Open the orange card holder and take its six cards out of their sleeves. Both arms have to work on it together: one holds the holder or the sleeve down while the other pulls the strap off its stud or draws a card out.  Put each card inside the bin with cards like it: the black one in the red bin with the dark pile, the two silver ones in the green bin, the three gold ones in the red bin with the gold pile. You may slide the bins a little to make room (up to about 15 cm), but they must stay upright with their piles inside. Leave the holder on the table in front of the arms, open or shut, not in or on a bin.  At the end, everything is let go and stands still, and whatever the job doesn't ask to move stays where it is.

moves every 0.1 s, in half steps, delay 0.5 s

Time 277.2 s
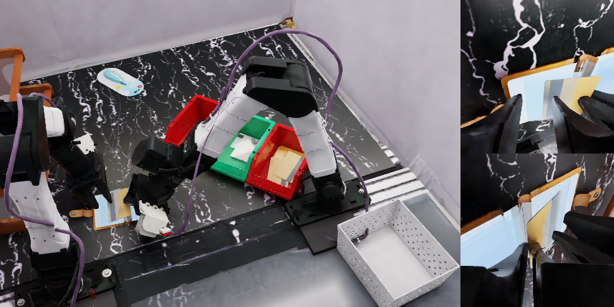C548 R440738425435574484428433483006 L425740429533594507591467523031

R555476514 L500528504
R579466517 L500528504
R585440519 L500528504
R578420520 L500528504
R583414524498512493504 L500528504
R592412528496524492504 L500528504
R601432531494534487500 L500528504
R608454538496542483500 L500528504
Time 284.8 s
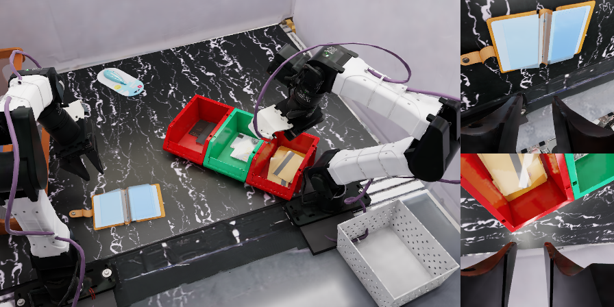C548 R540703456481595525439469573030 L425714429532594507591467523031

hold
hold
hold
hold
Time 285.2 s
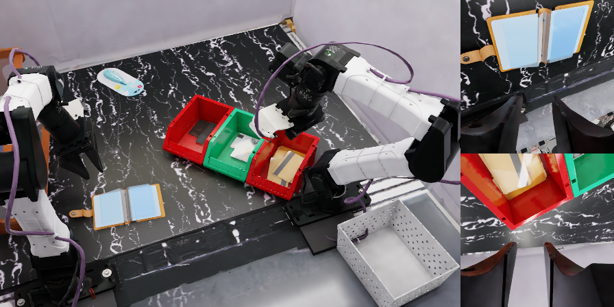C548 R540702456480595525439468573030 L425713430532594508591467523031

hold
hold
hold
hold
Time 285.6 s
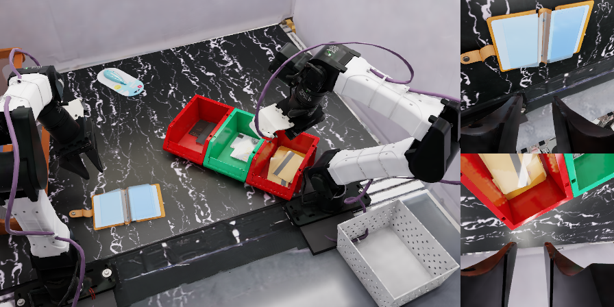C548 R540702456480595525439468573030 L425713430532594508591467523031

hold
hold
hold
hold
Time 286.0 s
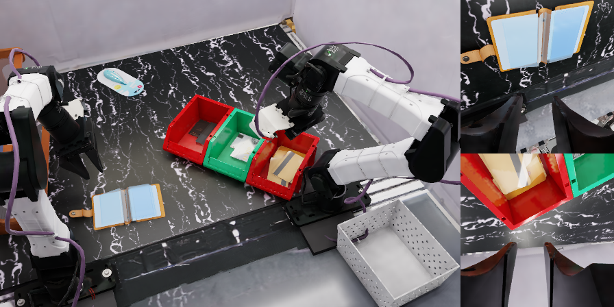C548 R540702456480595525439468572030 L425713430532594508591467524031

done
